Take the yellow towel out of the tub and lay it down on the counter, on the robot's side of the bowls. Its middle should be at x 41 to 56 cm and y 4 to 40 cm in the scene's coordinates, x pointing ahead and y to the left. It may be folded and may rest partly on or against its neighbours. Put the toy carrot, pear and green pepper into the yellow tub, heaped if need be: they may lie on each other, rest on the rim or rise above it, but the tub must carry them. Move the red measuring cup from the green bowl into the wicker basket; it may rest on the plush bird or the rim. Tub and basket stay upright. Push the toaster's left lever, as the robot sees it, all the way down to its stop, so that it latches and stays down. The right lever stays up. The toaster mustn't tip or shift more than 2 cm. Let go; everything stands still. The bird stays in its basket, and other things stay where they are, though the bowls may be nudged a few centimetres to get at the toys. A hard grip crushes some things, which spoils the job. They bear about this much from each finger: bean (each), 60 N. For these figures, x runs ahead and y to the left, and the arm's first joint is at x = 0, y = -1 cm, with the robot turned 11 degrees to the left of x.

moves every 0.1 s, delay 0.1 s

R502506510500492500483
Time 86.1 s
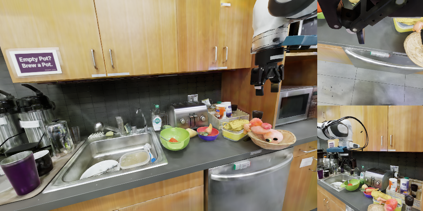C512 R606520351505600495406503466087e650442245

R504513521500484501483
R507522535500474501486
R510529544499467501500
R511534550499463501500
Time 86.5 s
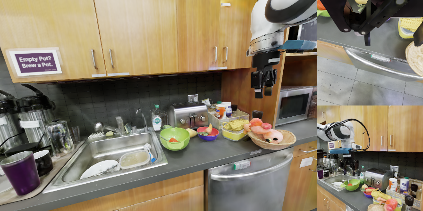C512 R607524358505600498414503448070e650440251

R510535552499460501500
R510533553499460501500
R510531554499459501500
R510530555499459501500
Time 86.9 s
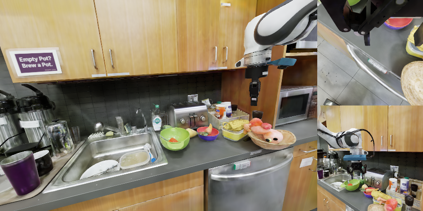C512 R610534372503600499441501419070e648435265

R510530557499459500500
R510530556499459500500
R510530555500459500500
R509529553500460500500
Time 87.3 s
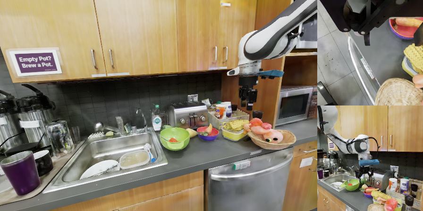C512 R614544389502600500483500401070e643432282

R508529550500461501500
R506531549499464501500
R506534549499466502500
R505531542500471501500
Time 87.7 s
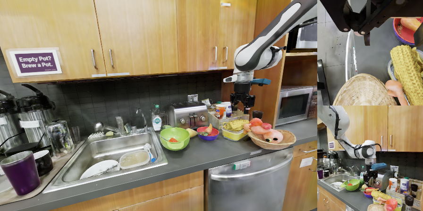C512 R616554401501600500519500402070e636433296

R504527535500476501500
R501517524500484501500
R499507515500491501500
R498500509501495501500
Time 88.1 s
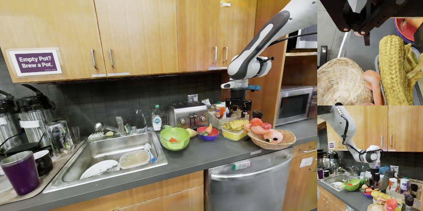C512 R617560407502600499533499406070e631434304

R498497506501498502500
R498497504
R499498503
R499498502
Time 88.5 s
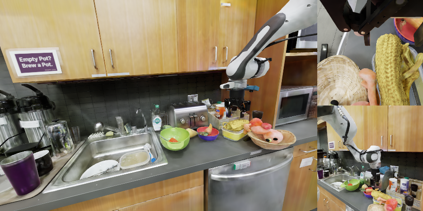C512 R617559408501600500535500406070e630434306

hold
hold
hold
hold
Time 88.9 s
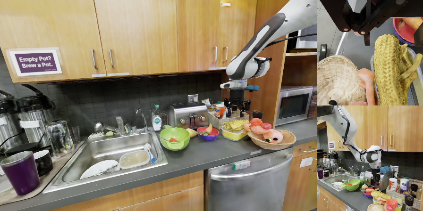C512 R617559409500600500535500406070e630434306

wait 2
R500511499
R499522500
R499530499
R500535498
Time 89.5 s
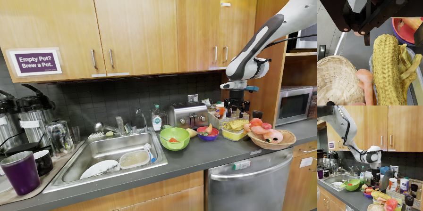C512 R616562409499600501535501406070e629435307

R501528498
R500524498
R499520498
R499518497
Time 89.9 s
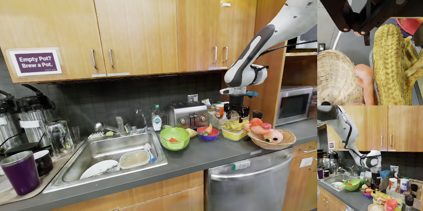C512 R617569410500600501535501406070e626437311

R499517496
R499516496
R499515496
R499514496
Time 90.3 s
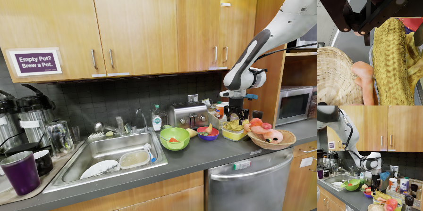C512 R617573410500600501535501406070e624438314

R499514496
R499513496
R499511496
R500508496
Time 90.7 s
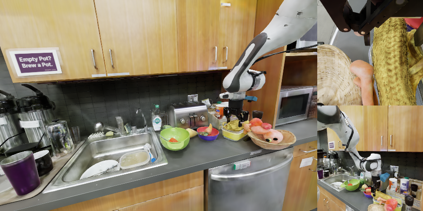C512 R616575410500600501535501406070e623438315

R500506496
R500504496
R500504496500499500460
R500504496500499500460
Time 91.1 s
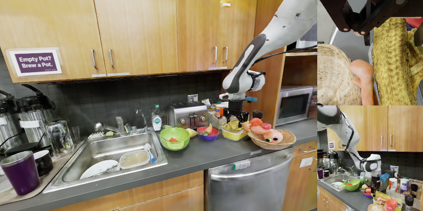C512 R616576409500600501535501406068e623439316

R501503496500500500460
R501501498500500500460
R501500498499500500460
R499500499499500500461
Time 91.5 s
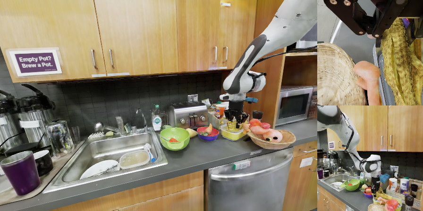C512 R617577409500600501535501406034e623439316

R499500498499500500466
R499500498499500500466
R499500498499500500466
hold
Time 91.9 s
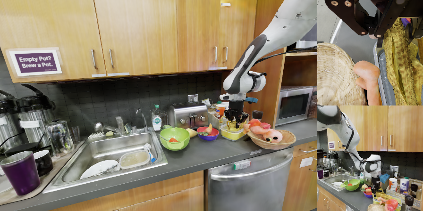C512 R617577409500600501535501406034e623439316

hold
hold
hold
hold
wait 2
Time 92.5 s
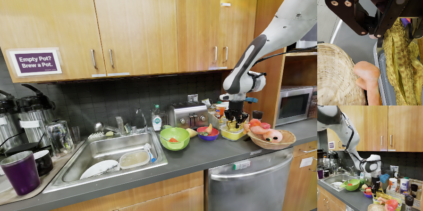C512 R616577409500600500535500406034e623439316

hold
hold
hold
hold
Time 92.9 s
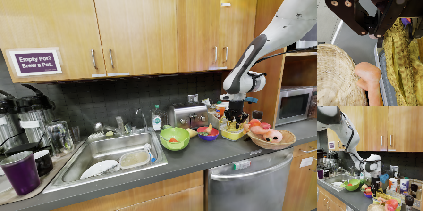C512 R616577408500600500535500406034e623439316

hold
R500489501
R500478501
R500466502
R501454505
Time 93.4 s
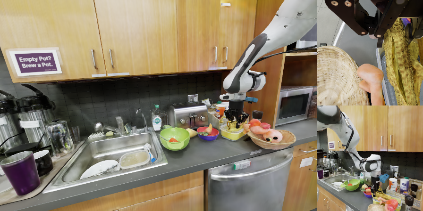C512 R616573407500600498536498407034e625437313

R502446506503501500490
R503442505504502500490
R504438504504502499490
R505437504504503499490
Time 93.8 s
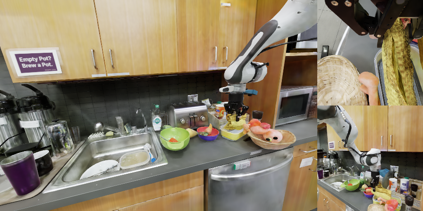C512 R615561408499600498537499407034e629435307

R498438501504503500490
R490440499505504500490
R467457491505504500490
R447473483505504499490
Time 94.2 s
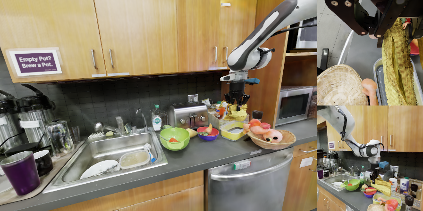C512 R613545406498600501535501406034e634433298

R431488477505504499490
R424499472505504499490
R424503471506504500490
R425503474507504500490
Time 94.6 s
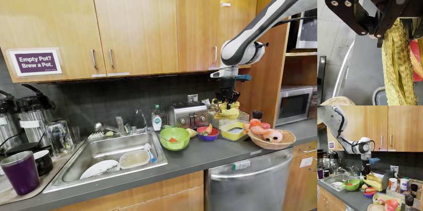C512 R589543397498600501534502406034e634432294

R426503476508504501490
R426502477508504501490
R434512482508504502490
R443523487508504502490
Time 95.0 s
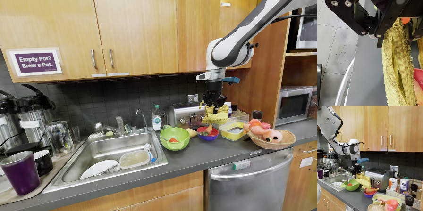C512 R566544387498600505533505406034e630432294

R463538497507504501490
R480548504506504501490
R491544509505504501490
R496536511505503501490
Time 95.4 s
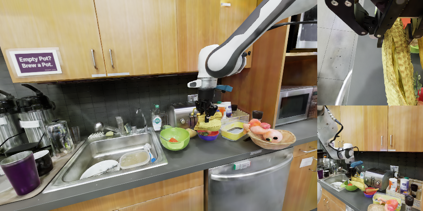C512 R558556383497600508531508405034e625433297

R497520511505502501490
R497508511505502501490
R497500510505502502490
R498497509505502502490
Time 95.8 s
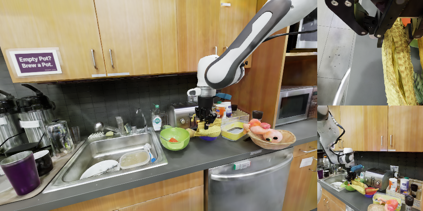C512 R558562383498600508530508405034e621434300

R498497509504502502490
R498497508504502501490
R499498507503502501490
R500499504
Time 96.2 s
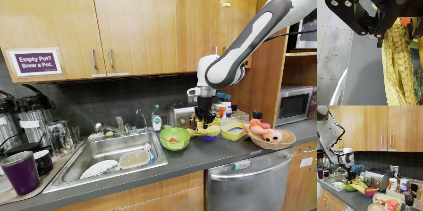C512 R557561385497599511529511405034e621434300

hold
hold
hold
hold
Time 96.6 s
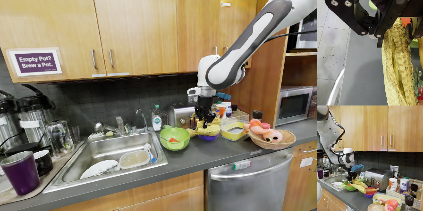C512 R557561386497599512528512405034e622434300

hold
hold
hold
hold
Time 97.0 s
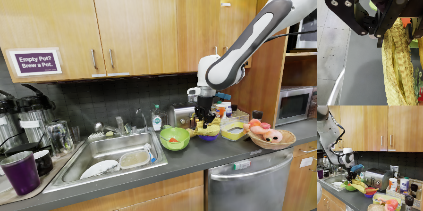C512 R557561386497599512528512405034e621434300

R502505493500505500490
R503510486500510500490
R503521484500510500490
R503529484500509500490
R502534489500505500490
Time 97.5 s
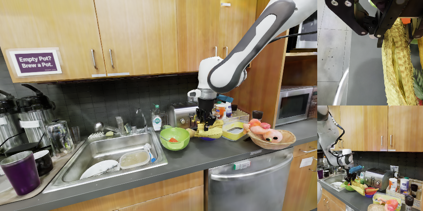C512 R558566382498599512519512403034e621434301

R500538494
R499537496
R499536496
R499532496
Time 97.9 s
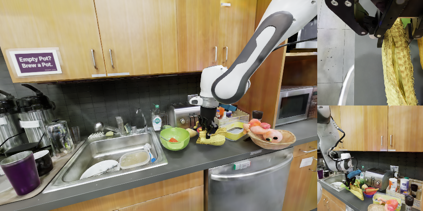C512 R559576379498599512517512402034e617435304

R499527496
R499523496
R498517498
R499516498
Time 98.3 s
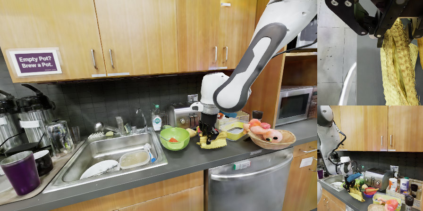C512 R559582378498599512517512402034e614437307

R499515498
R499514498
R498514498
R498514498
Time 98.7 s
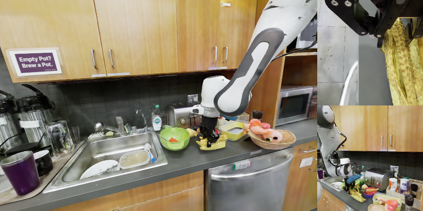C512 R559585377498599512517512402034e613438308

R498513498
R498510499500500500540
R498507499500500500540
R498505500500500500540
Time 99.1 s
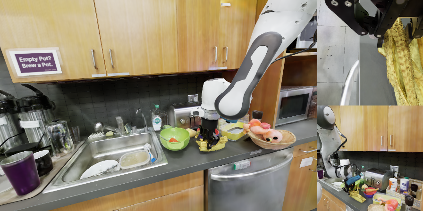C512 R559587377498599512517513402041e611439309

R499504500500500500538
R499504500500500500529
R499504500500501500520
R500504500499501500511
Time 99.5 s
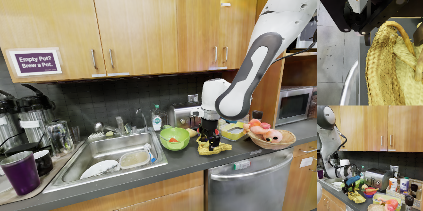C512 R559587377498599513517513402079e611439310

R500504500
R499502501
R499501501
R499500502
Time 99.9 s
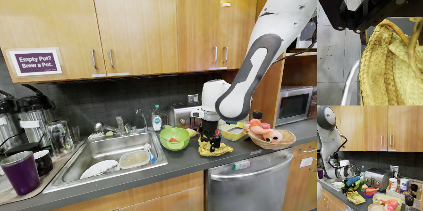C512 R559588376498599512517512402080e611439310

R499499503
R499499502
R499499502
hold
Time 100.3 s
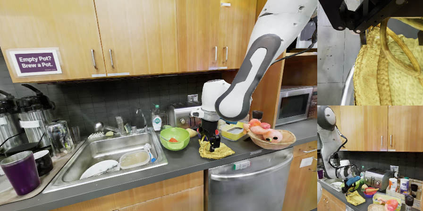C512 R559588377498599512516512402080e611439310

hold
hold
hold
hold
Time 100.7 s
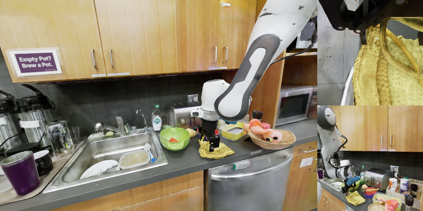C512 R559588377498599512516512402080e612439309

R501489498
R501477497
R502457494
R504439491
R507437495500505500476
R511442500500512501476
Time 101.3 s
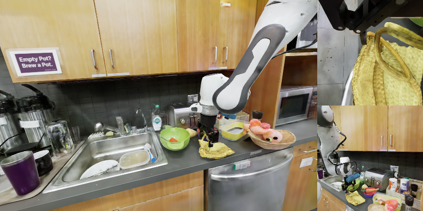C512 R558577377498599512515512402077e616436305

R515460506499522501479
R517476512499531501489
R516488517498536501500
R516495520498538501500
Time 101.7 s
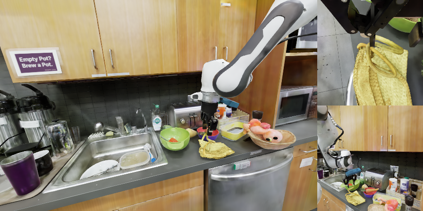C512 R561567381499599512491512401056e622434300

R515497523498539501500
R514499525498540501500
R513499526498540501500
R513500527498540501500
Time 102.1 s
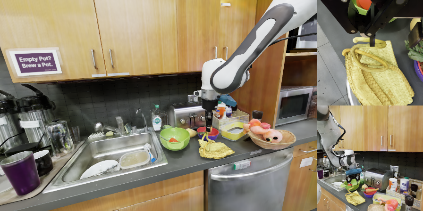C512 R565566388500599511454510412056e622434302

R513500527498540501500
R513500527497540501500
R513499527497540501500
R513499527497540500500
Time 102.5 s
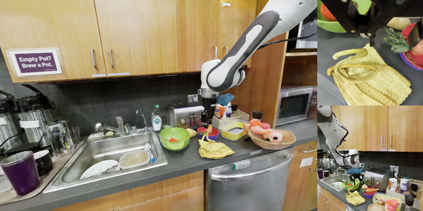C512 R569565397501600508420506440056e620436306

R512500526498540500500
R512501525498540500500
R511502523497540500500
R511502522497540501500
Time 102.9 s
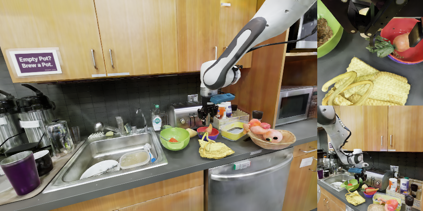C512 R572565404502600505403503474056e618438311

R511502522497540501500
R512503522497540500500
R513507525497540500500
R515511528497540500500
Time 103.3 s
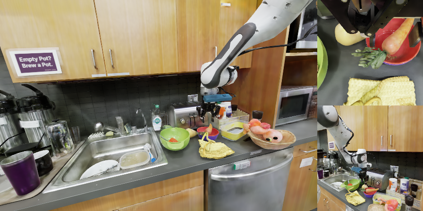C512 R575566411500600503401500513056e616440315

R514515527497539500500
R513519524497538500500
R509517518498531499500
R506514513498526499500
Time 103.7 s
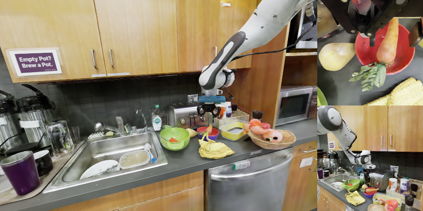C512 R578570417499600501410499543056e613443320

R504508508499517499500
R503504504499510499500
R503501502499506499500
R503499501499504499500
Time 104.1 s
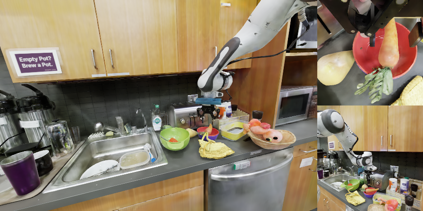C512 R578572419499600500415499553056e612445322

R503499500499504498500
R504500500499503498500
R503500499499502498500
R503500499
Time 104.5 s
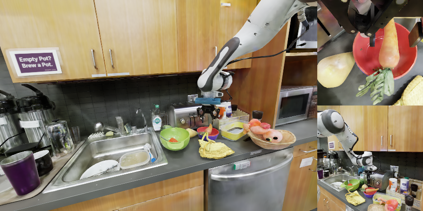C512 R579572419499600500417499555056e612445323

hold
hold
hold
hold
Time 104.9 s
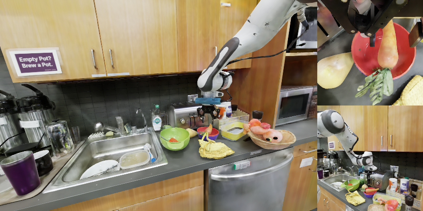C512 R579572419500600499417500556056e611445323

hold
hold
hold
hold
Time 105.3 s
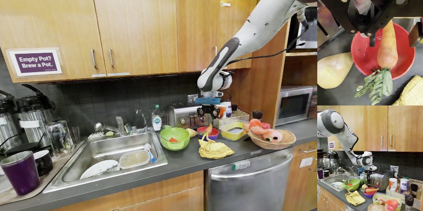C512 R579572419501600500417501555056e611445323

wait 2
R502511500500502500500
R504522501500504500500
R504531501500504500500
R504534503501504501500
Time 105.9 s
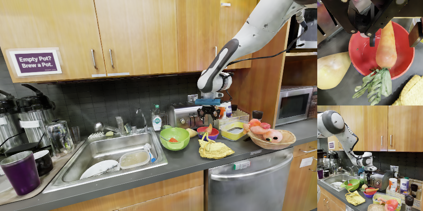C512 R580575418502600498418503557056e610446324

R501527503502503502500
R500523503502502503500
R498519503502502503500
R497516502502501503500
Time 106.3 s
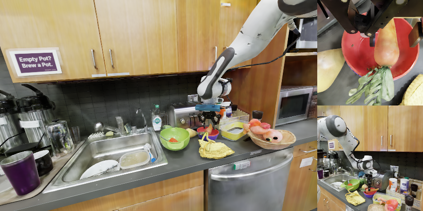C512 R581583419504600499419504558056e608449327

R497515502502501504500
R496514501501501504500
R496513501501501504500
R496512501501501504500
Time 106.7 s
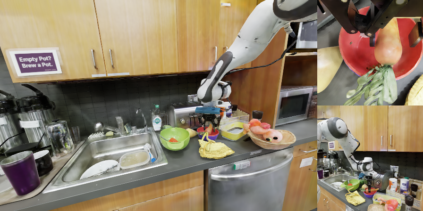C512 R582587419504600498419504559056e607451329

R495511502502500504500
R495511502502500504500
R495508502502500504500
R496506502501500504500
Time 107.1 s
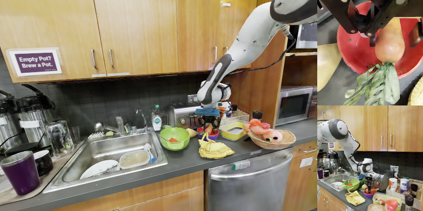C512 R581589419504600499419504559056e606452330

R496503502501500504500
R496502502501500504500
R496502502501500504460
R496502502501500504460
